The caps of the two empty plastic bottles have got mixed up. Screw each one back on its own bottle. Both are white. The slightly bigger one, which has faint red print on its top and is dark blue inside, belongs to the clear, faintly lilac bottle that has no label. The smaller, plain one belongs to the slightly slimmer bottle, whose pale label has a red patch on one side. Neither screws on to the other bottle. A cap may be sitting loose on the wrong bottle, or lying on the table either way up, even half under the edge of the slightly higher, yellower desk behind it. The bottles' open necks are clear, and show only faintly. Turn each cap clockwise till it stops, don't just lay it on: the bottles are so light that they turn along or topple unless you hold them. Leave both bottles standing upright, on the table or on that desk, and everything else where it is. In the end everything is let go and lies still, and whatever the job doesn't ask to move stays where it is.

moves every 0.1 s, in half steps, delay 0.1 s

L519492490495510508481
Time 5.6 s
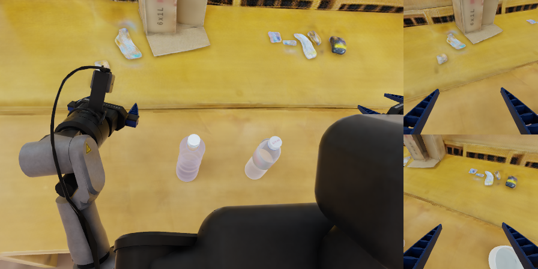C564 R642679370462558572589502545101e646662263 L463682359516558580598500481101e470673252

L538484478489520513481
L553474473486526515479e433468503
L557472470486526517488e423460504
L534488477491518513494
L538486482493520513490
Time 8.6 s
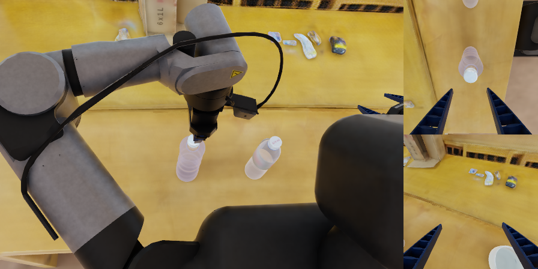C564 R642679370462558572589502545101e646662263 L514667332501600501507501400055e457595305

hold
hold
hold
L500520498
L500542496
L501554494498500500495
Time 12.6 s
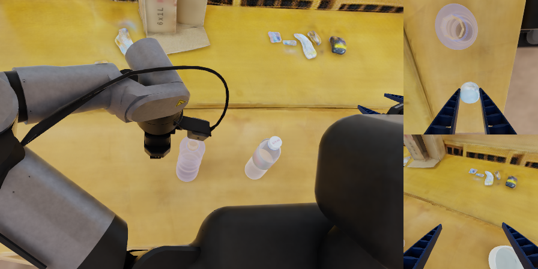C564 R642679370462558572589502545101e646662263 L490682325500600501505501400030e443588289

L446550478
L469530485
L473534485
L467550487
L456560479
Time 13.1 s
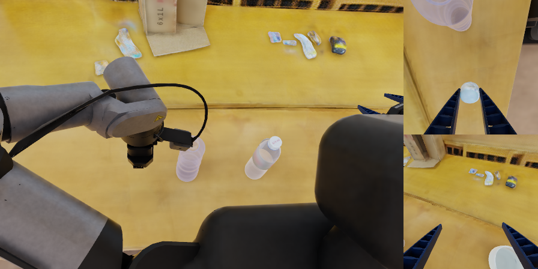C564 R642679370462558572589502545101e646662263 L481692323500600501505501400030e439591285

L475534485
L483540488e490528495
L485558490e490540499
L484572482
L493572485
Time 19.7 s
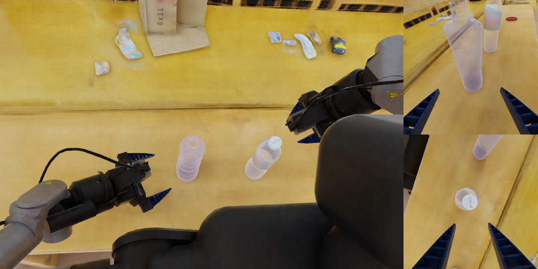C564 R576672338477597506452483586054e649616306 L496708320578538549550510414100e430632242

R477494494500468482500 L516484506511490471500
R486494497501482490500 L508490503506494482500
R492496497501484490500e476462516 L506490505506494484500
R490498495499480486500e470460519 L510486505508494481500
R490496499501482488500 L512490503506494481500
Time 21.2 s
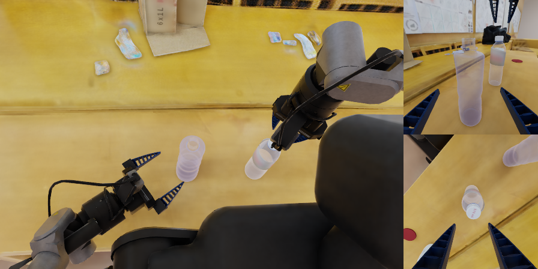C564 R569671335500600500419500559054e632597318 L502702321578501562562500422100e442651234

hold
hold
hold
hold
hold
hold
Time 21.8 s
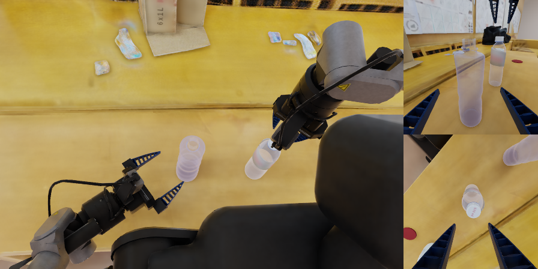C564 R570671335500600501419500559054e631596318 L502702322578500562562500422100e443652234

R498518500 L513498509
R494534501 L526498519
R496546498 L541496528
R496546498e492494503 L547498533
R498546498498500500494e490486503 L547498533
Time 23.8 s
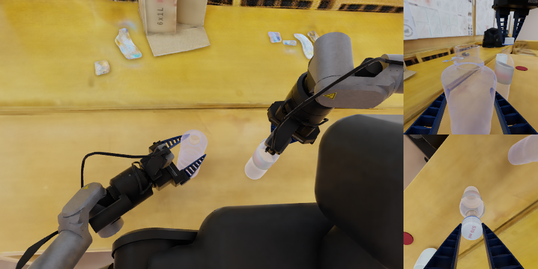C564 R568677335500600500420500560033e629592318 L518692334578500562562500422067e444655239

R504484504
R502486502
R500488500
R498488500e495476493
R500488500e493472493
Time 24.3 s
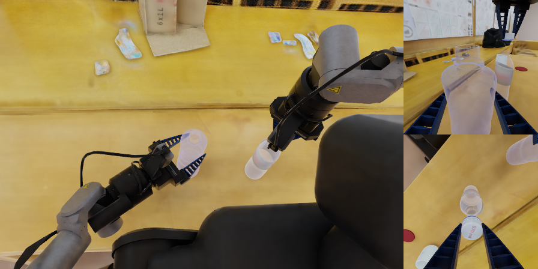C564 R568673335500600500420500560033e629587316 L518691334578500562562500422067e444654239

R504490504
R500496502
hold
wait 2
R494500495500484500490 L504500498
R491500493500468500490 L511502495500498500490
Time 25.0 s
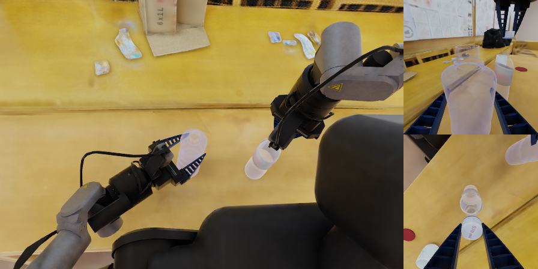C564 R568672336500600501418500558033e628584316 L518691334578500562562500422067e444654239

R485498488500462500490 L513502493
R483500486500462500490 L513502493500498500490
R481500486500462500490 L513502493
R483500486500462500490 L515502491500498500490
R483500488500462500490 L515504491500496500490
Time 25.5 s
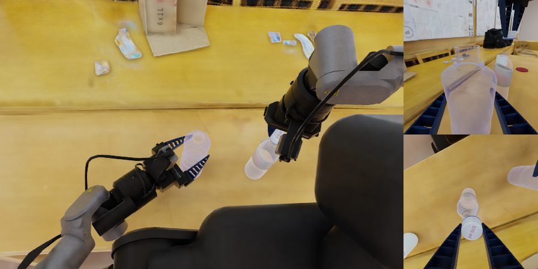C564 R564671333500600501404499526033e626584316 L520691333577500564564500423067e445655236

R483500488500462498490e484492502 L515504491
R483500486500462498490e482490502 L519504490498494500490
R483500488500464500490 L523506488500492500490
R483500486500464500490 L525506486500492500490
R483500486500462500490 L523506488498492500490
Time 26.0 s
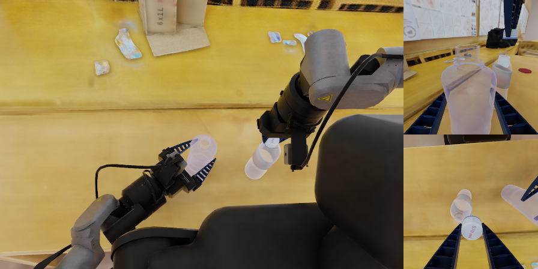C564 R560671330500600501400500491033e623584317 L524692331574500568568501426067e448657232

R485500488500460500490 L523504486500494498490
R485500488500462500490 L523504486500492500490
R483500488500464500490 L523506488498492500490
R483500488500462500490 L523504488500492498490
R485500488500462500490e484492500 L519506488500492500490
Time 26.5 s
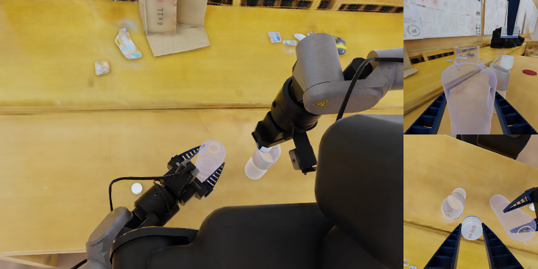C564 R556671327500600500410500457033e620584318 L530693328569500573573500431067e454660225

R485500490500464500490e484492500 L519508488498492500490
R487500491500464498490 L519508490500492500490
R487500491500462500490 L521506490500492500490
R485498490500462500490 L521506490500492500490
R487500491500464500490 L521506490500492498490e545510470
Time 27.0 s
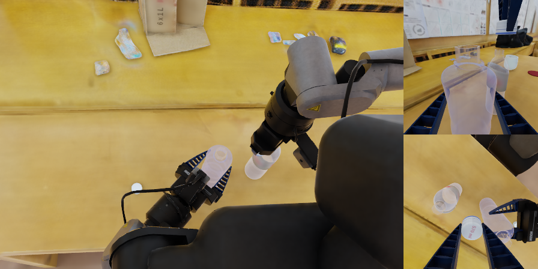C564 R552671324500600500431500428033e617584319 L534694326563500578578501437067e462662219

R485500490500462500490 L517508492498492498490
R487500493500462500490 L511510495498494500490
R487498493500464500490 L509512495
R487500493500464500490e484492500 L509512495
R485500492500462500490e482490498 L509510495
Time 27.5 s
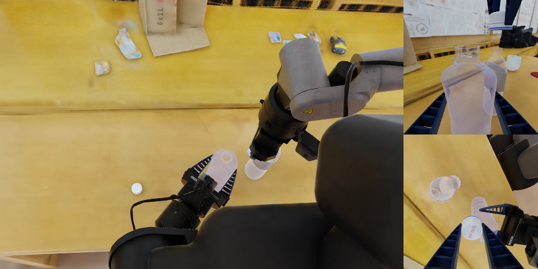C564 R549671322500600500460500408033e614585320 L537696324559500581581500441067e469664215

R486498495500464498490 L511510495
R486498495500464500490 L511510495
R487498493500462500490 L511510495
R488500495500462500490 L508510497
R486500497500464500490 L506512499
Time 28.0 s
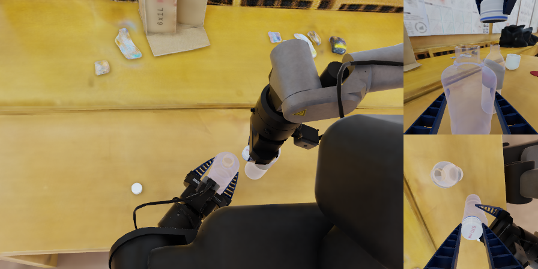C564 R546671320500600500495500400033e610584320 L539698323559500581581500441067e471664215

R490500503500464500490 L504510498
R491498507500462500490 L504508500
R489506509500468500490e486496499 L502510500
R483512508500470500490e480496500 L502510500
R484518500500484500490 L502508500
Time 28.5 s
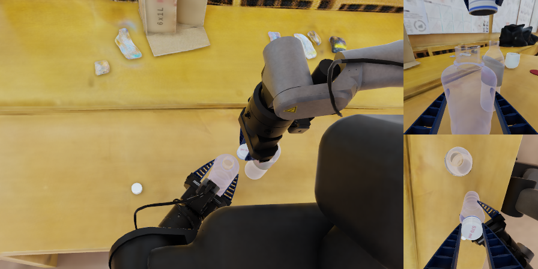C564 R543672322500600500528500404033e607586321 L539701323559500580580499441067e472665215

R482520494 L502506502
R487518493 L500508502
R489514493 L500508500
R490512495 L500508500
R492510495e486494499 L500508500
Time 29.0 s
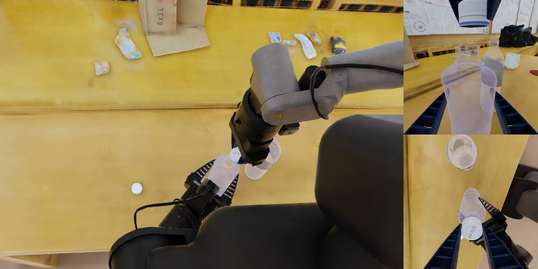C564 R539676321500600500532500405033e603587321 L539701323560499580580500440067e473666215

R492510495e486494497 L500510500
R494508497 L500510500
R492508497 L498510498
R494506497 L498510498
R496504498 L498510498
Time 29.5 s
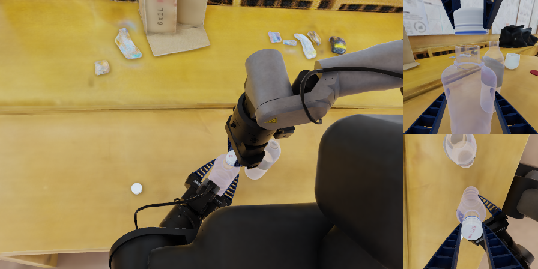C564 R537678320500600500532500405033e600587321 L540701323560499580580500440067e473666216

L498510498
L498510498
L498510498
L498510498
L498510498
L498510498
L498510498
L498510498
L498510498
L498510498
L498510498
L498510498
R498510502 L498510498
R496518504 L498512498
R498514502 L498512498
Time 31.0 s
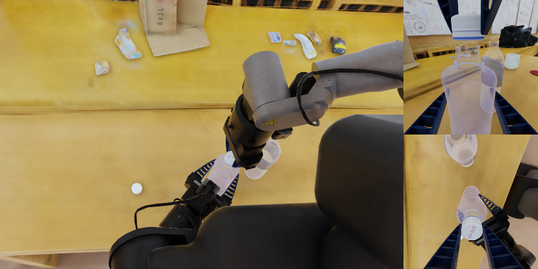C564 R537679320500600500532500405033e599587321 L540701323560499580580500440067e473666216

R500512500 L498512498
R500514500 L498512498
R500514500 L498512498
R500508500 L498514498
R500504502500546500490 L498514498
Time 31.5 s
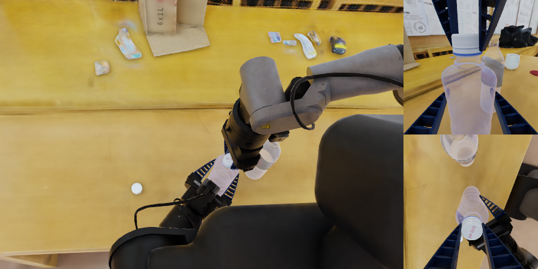C564 R536683320500600500532500405033e599589322 L540701323560499580580500440067e473666216

R500502502500592500490 L498512498
R500500502502602500490 L498512498
R500498502502602500490e502506502 L498512498
R500498502500602500490e504514504 L498512498
R500500502500604500490 L498514498
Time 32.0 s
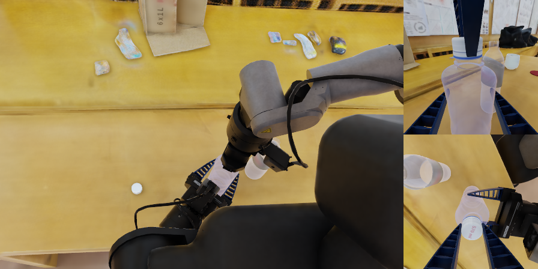C564 R536683320500600500448500414033e598588321 L540701323560498580580500440067e473666216

R500504502500556500490 L498512498
R500508502500508500490 L498512498
R500506502 L498514498
R500506500 L498512498
R500504500 L498512498
R500504500 L498512498
R500504500 L498512498
R500504500 L498512498
R500504500 L498512498
R500504500 L498512498
R500504500 L498512498
R500504500 L498512498
R500504500 L498512498
R500504500 L498512498
R500504500 L498512498
R500504500 L498512498
R502506502500542500508 L498512498
R502506502500584500500 L498512498
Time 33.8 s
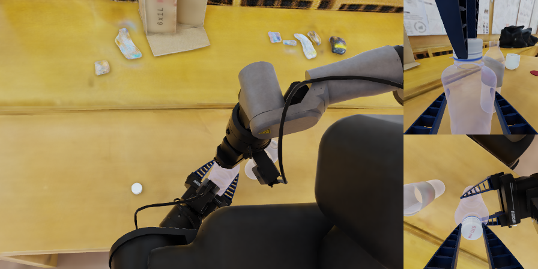C564 R536684321500600500418500443033e598589322 L540701323560499580580499440067e473666216

R502504502500592500500 L498512498
R502502500502592500500e502514504 L498512498
R502500500502592500500e503518506 L498512498
R502500500500592500500 L498514496
R502500500498594500500 L498512496
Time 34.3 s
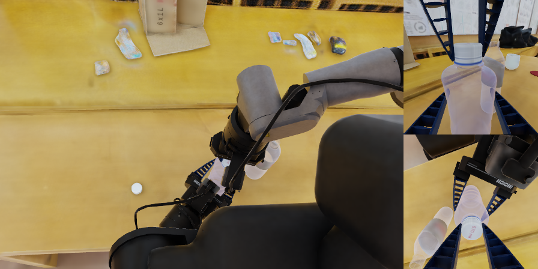C564 R537685321500600501404500529033e597590322 L540701323560498580580500440067e473666216

R502502500500594500500 L498512496
R502500500500592500500e500510502 L498512498
R502500500500592500500e502516504 L498512498
R502500498500594500500 L498512498
R500500498500594500500 L498512498
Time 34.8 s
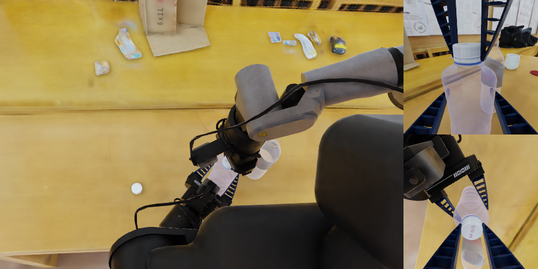C564 R537685321500600500466500594034e597590322 L540701323560498580580500440067e473666216

R498500498500594500500 L498512498
R498498500500592500500e500508502 L496512498
R500498500500592500500e504512504 L496512498
R498498500500594500500 L498512498
R498498500500552500500 L498512498
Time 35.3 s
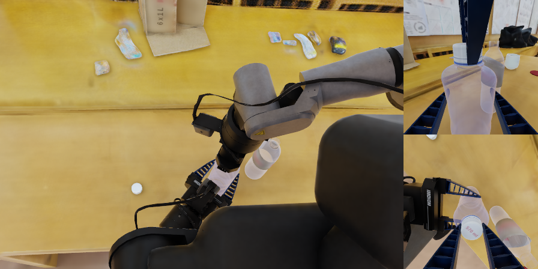C564 R538685320501600500554500584034e596591322 L540701323560498580580500440067e473666216

R498498502502508500500 L496512498
L496512498
L498512498
L498512498
L496512498
L496512498
L498512498
L498512498
L498512498
L498512498
L498512498
L498512498
R500500502500500502521 L498512498
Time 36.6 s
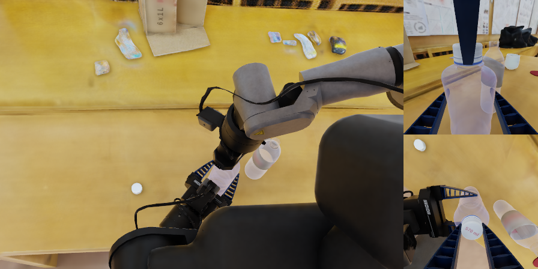C564 R537685320501600500564499577033e596590322 L540701323560498580580500440067e473666216

R500500502500500502521 L498512498
R504502496498500498512 L498512498
R505502494 L498512498
R502502496 L498512498
L498512498
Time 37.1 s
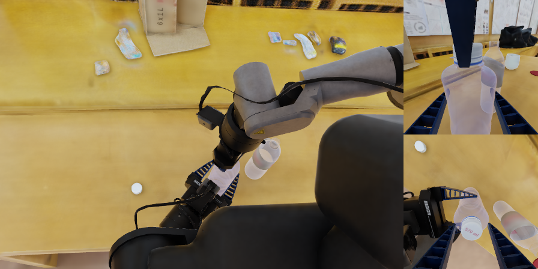C564 R537685320500600501564499577054e596589321 L540701323560498580580500440067e473666216

L498512498
R502480500 L498512498
R502458500 L498512498
R505440507504500504505 L498512498498500502535
R517432510505500509505 L498512498498500502535
R513454509505500507500 L498506498500500502528
R529472515509500511511 L488490483
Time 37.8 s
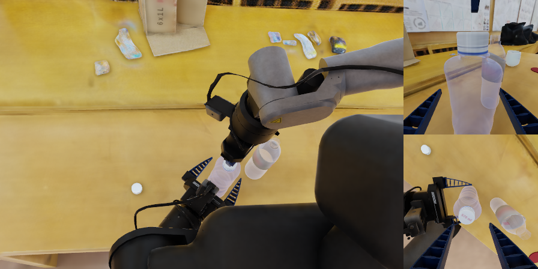C564 R540674321498600502564500577058e603584320 L539704323559501581581500441097e473666215

R552476519512498517511 L476492463
R541482516509500513506 L479500472
R539494514509500513511e577516490 L469502471496500502487
R550500521514498520510e601524480 L454502461494500503487
R553504515510500517505 L456504461493500505493
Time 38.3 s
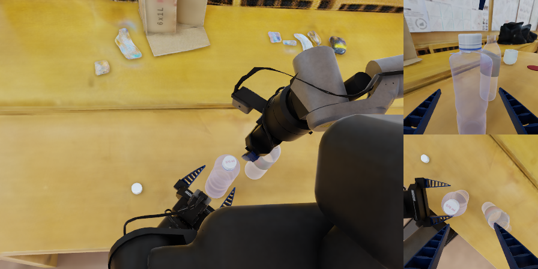C564 R550670326485598512563500578076e621582317 L533704315560503580580500440092e470661211

R555506516510500517509 L450510479487500511490
R562508520514498522509 L439516490478500516490
R549508513511500515505 L456510496485500513495
R549512511511502515509 L460512502482500514491e457470508
R557514518516498524508 L445522509474500517492
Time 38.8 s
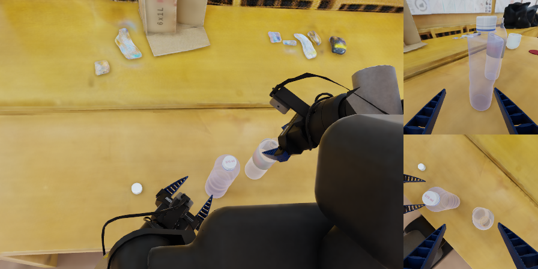C564 R563671330469592523561501579089e646586305 L520708311558521579581500441077e458651208

R545514509507502515500 L461510508487502513500
R544520506507502513507 L467510509487502513492
R549522513516498522506 L453520511476500518492
R562540506516502526500e560524406 L449520511472502521489
R554546499516502526500 L451518509472504521492
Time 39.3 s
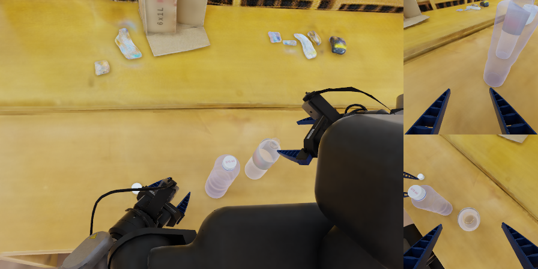C564 R575674335451580534559501581100e662591287 L506714313552547572581500442063e443641218

R543554490514500523500 L455518510474504521494
R536558485512500523500 L457518512474502521500
R526558481514500525500 L461516510472502521500
R520560478517498528500e531614415 L463514510472504521500
R521568474521498534500e528648386 L465512511474504521500
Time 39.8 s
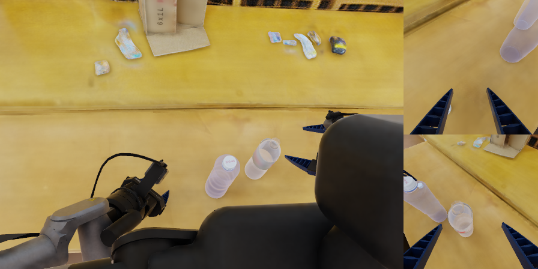C564 R580683335436564543557501582100e669599274 L493721314540574554581499442055e428625244

R531576473524502541500e520668359 L465510513474502521500
R545578476528506543500e506674342 L471510513472502521500e504468581
R560580480530512541500e490666340 L470510515474502521500e511478573
R564576480526516537500e474638363 L472506515476502522500
R546562481515514528500e470592421 L481506510476502518500
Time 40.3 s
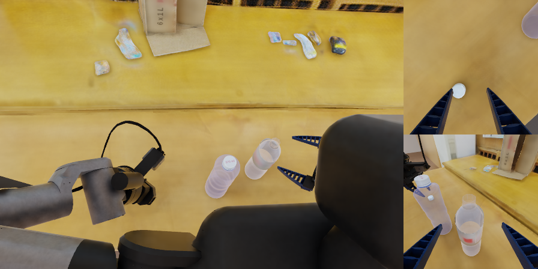C564 R579693331419535548551500586100e670626259 L483725315522592531581501441055e428616264

R511528491506504517500 L493502509485500511500
R500516496507500515500 L493502509487500509500
R498512496511500515500 L492506503483500510500
R498516496509500513500 L493504507485500511500
R498510498507498511500e492516521 L499502506489502507500
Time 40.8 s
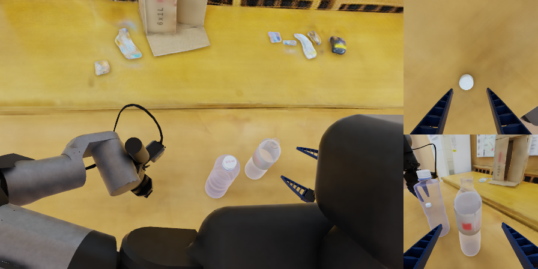C564 R583700328417516553554501584100e664641250 L478727316510598515581501441055e431618274

R500508498509498511500e493516529 L497502506489500509500
R498512496511498513500 L496504504485500511500
R496512498511500515500 L498504504483502510500
R498510498507500511500 L498502504487500509500
R500506500e496506522 L504500504
